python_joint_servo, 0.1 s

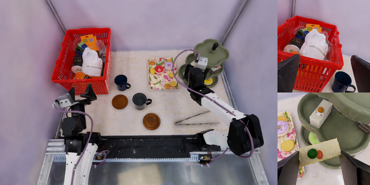R joints 18 70 42 10 37 11, 382 -277 205, 91 -32 -28, -33 -94 1, 64. L joints -5 5 27 -3 -14 -10, 206 323 345, 94 15 31, 7 -97 25, 86. Camera -170 27 954, 49 3 -87, 0 -100 -4
right.servo_j([0.322, 1.225, 0.731, 0.170, 0.641, 0.190])
right.gripper.move(0.064)
left.servo_j([-0.096, 0.080, 0.476, -0.049, -0.240, -0.180])
left.gripper.move(0.086)

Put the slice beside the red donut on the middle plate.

right.servo_j([0.267, 1.124, 0.621, 0.197, 0.733, 0.207])
right.gripper.move(0.058)
